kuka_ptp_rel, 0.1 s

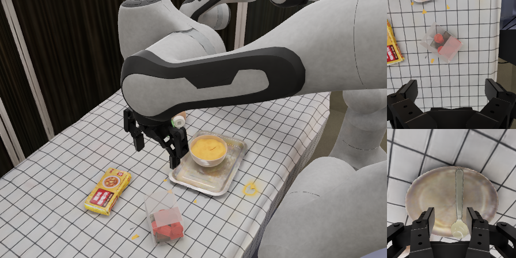R joints -12 42 -4 -93 22 121 -7, 626 -373 49, -12 31 -94, -92 -38 -1, 41. L joints 0 -41 0 -154 1 113 46, 327 247 310, -1 1 -100, -100 3 1, 85. Camera -42 672 859, 42 -64 -65, -84 -55 0

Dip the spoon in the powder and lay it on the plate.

R: PTP_REL {A1 0.14, A2 -1.55, A3 -0.28, A4 0.38, A5 -0.37, A6 -2.01, A7 0.52}
R: GRIP(81.6)
